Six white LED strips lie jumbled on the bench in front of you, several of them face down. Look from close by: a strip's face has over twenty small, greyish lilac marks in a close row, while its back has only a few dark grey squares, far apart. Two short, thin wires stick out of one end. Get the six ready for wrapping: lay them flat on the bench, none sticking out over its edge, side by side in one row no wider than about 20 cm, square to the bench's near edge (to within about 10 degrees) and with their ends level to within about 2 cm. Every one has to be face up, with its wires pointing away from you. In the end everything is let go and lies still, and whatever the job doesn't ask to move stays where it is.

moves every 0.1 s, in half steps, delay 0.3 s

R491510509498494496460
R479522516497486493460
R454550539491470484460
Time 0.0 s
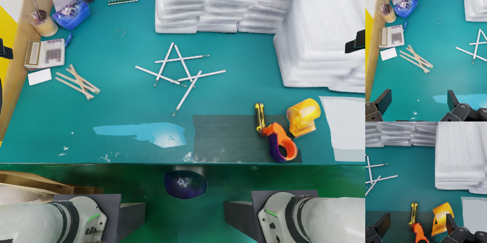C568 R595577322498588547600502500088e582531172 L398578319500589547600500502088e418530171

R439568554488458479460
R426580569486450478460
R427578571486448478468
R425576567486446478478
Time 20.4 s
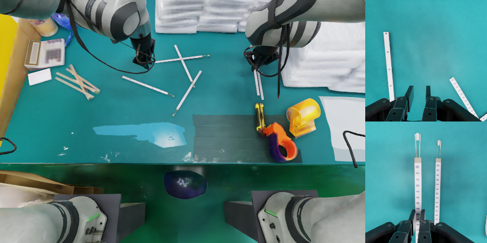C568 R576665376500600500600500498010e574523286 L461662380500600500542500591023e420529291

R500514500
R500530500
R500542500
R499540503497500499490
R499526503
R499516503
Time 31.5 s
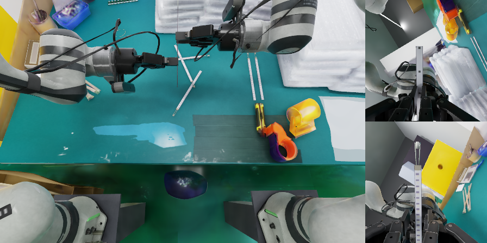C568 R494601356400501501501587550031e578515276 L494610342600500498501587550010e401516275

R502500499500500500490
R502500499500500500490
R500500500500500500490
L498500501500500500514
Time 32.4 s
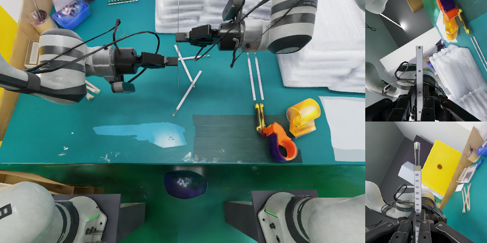C568 R494601357400501501501587550010e578514275 L494610343600500498501587550021e400516274

R576540514490500467490 L425504508527504530500
R575560521483502453490 L441508511537508543500
R574574528481504443490 L453510517544512553500
R579576530482506440490 L451510518547516555500
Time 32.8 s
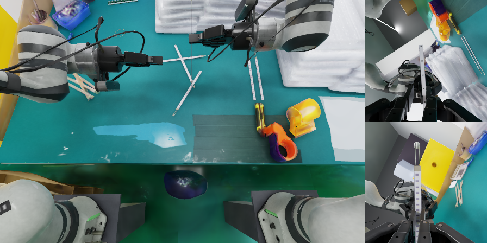C568 R506605358400509502509588547010e581513274 L481611344600508499494582556024e400513269

R586580529481508438490 L444514521545522556500
R586580529481510438490 L445512518543526557500
R584580530483512438490 L447510519539532557500
R585580532485514439490 L445514518536534556500
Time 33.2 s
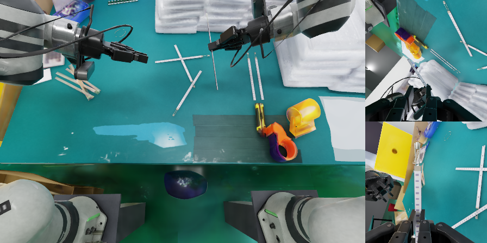C568 R523620363413549502546582534010e581512270 L469613347589545499475552581024e410507257

R587582533487514438490 L442514522532538556500
R589580532487516438490 L442512522528542557500
R587578533492518438490 L444510521524546557500
R587578533493520437490 L443508524519546557500
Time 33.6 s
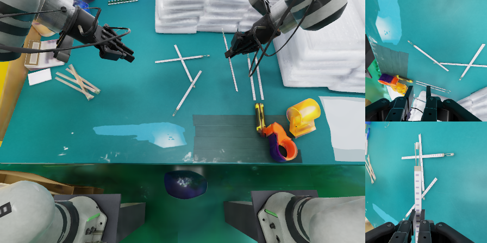C568 R542637369443582501581556518010e578513272 L457615351563578499483515597024e416505248

R577572529496516447490 L444510521514544555500
R563564527497512455490 L449508523509544553500
R537558518499508474490 L464508518504530538500
R516556510501504487490 L476504515502518523500
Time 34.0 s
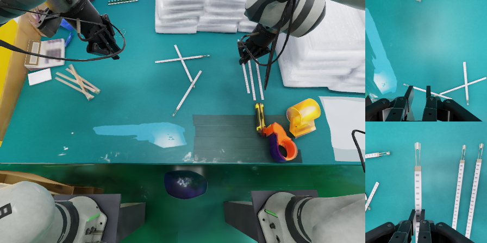C568 R559651374479598501598521505010e574517278 L446617355530596499511498599024e419504247

R501558506 L487502506500508509500
R500560504
R495546504 L503500503
R496530506 L503500503
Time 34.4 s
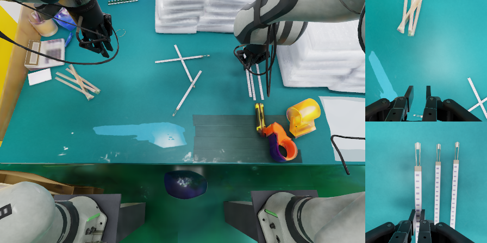C568 R568665377501600500600499498010e568524286 L437618358500600500535500594024e418505250

R496510506 L503500503
R495508504
R495508504
R495508504
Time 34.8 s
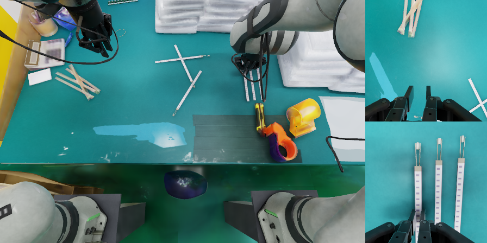C568 R568673377501600500600499498010e566528291 L437618358500600500535500594024e418505250

R497504503
R497504503
R497504503
R495504502
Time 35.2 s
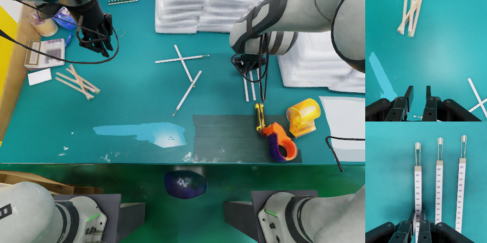C568 R568674377501600500600499498010e566529291 L437618358500600500535500594024e418505250

R496502502
hold
hold
hold
R500502500500500500514
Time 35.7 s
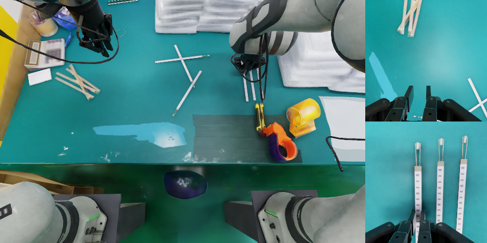C568 R568674378501600500600499498010e567529291 L437618358500600500535500594024e418505250

R500502500500500500514
R500488500500500500514
R499476498500500500505
R485454505500510500500
R475438507498520501500
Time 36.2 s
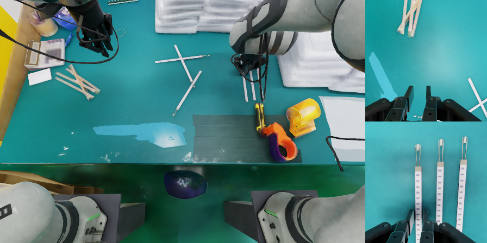C568 R568674378501600500600499498019e567529291 L437618358500600500535500594024e417505250

R436452518497540499500
R410474530499558498500
R388490538499568498500
R385488541499574498500
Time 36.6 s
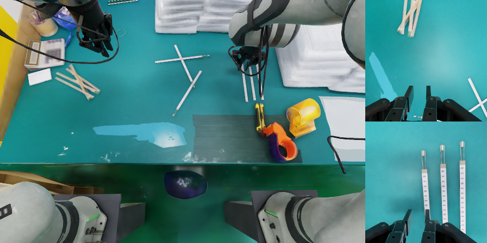C568 R564667379500600500600501491024e566526288 L437618358500600500535500594024e417505250

R390478543499576498500
R386478545499576498500
R385482541499576498500
R386482545499576498500
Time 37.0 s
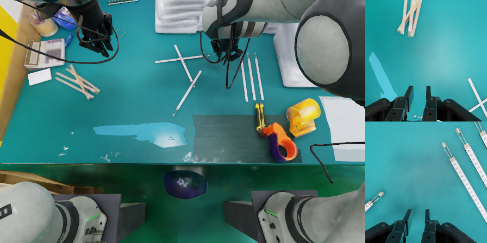C568 R539664387499600500579501439024e554532289 L437618358500600500535500594024e417505250

R404480539499566498500
R418482533499554498500
R454494521499534498500
R479502512499516498500
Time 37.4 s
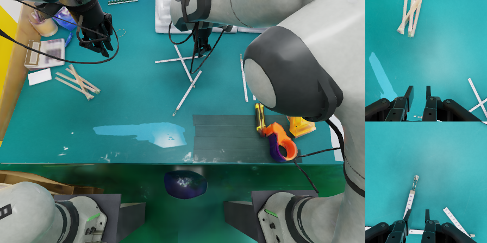C568 R514661395499600500534500406024e543542290 L437618358500600500535500594024e417505250

R500506504499506498500
R503504503
hold
R501494502
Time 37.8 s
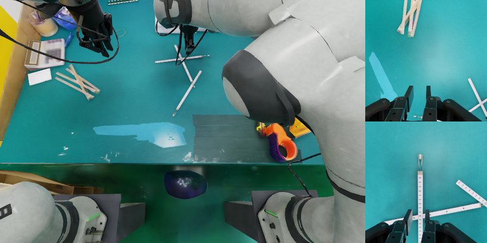C568 R505662399500600500513500401024e538549292 L437618358500600500535500594024e417505250

R501490502
R501492502
R503492501
R503492501
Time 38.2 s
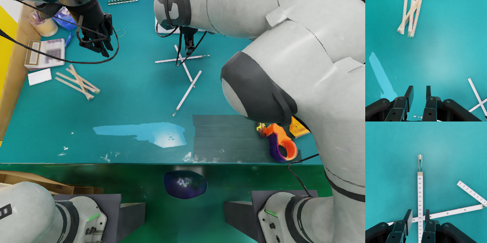C568 R505663399501600499513499401024e538550293 L437618358500600500535500594024e417505250

R502494499
R502496499
hold
hold
hold
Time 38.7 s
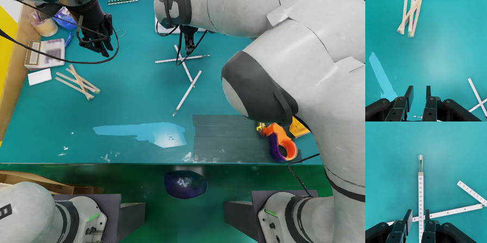C568 R505662399500600499513499401024e538550293 L437618358500600500535500594024e417505250

hold
R502518499
R503536501
R504550505
R501550506
R498532505
R495520504
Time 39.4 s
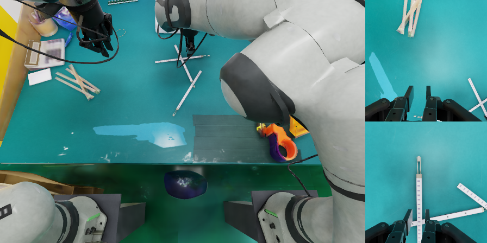C568 R506665399501600499513499401024e538551293 L437618358500600500535500594024e417505250

R495512504
R497510503
R497508503
R497506503
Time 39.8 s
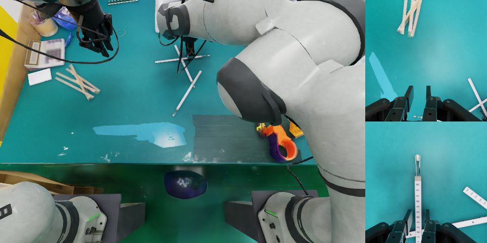C568 R506673399501600499512499401024e538555295 L437618358500600500535500594024e417505250

R497504503
R497504503
R497502503
R497502503
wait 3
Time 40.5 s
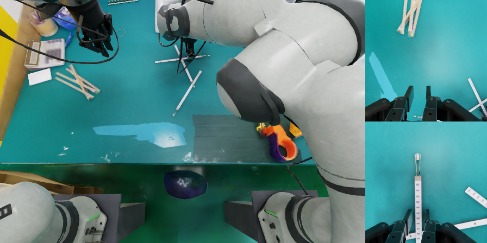C568 R506674399501600500513499401024e538556295 L437618358500600500535500594024e417505250

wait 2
R500500500500500500476
R500500500500500500476
R500500500500500500479
R501500497500500500489
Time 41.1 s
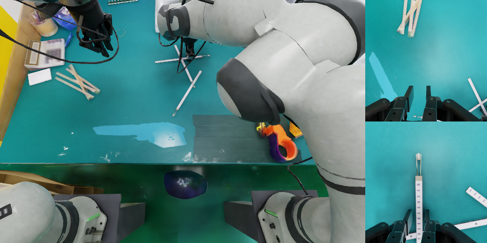C568 R506674399501600500513499401023e538556295 L437618358500600500535500594024e417505250

R501486497500500500490 L514508507500506500500
R501472497500500500490 L526516514500512500500
R515450493500488500490 L560536534502522499500
R533438490500478500491 L580548550502530499500
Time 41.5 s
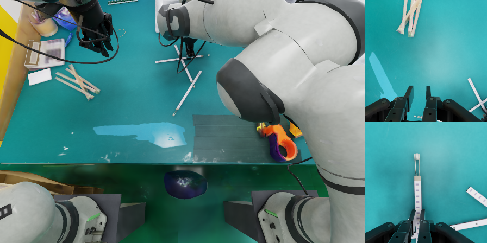C568 R506674400501600500513500401010e538555295 L438619358500600499536500593024e417505252

R573456478500452500491 L600560560500536500500
R602480469499426498491 L599560563500538500500
R623498462500414500491 L599558563501538502500
R623494462501408502491 L598556561501538502500
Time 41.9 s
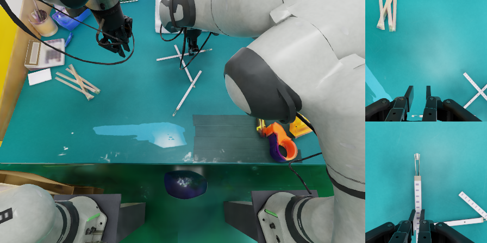C568 R510665398500600500527500404010e541548293 L451627365500600500553500585024e413510264

R621488461501408502491 L598554561501538502500
R574490473501446502491 L555530539500520500500
R575494472500444500491 L555530539500522500500
R580496473502428499491 L571536549500534500500
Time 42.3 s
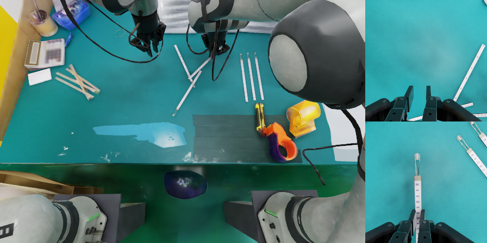C568 R535663392501600499579499439010e552536291 L473640377500600500575500566024e412524286

R604494468501430502491 L610560562498538501500
R570496479501456502491 L590560554498530501500
R522506490500480500491 L558530546502524499500
R492516497501492497491 L522518525500512500500e529534511
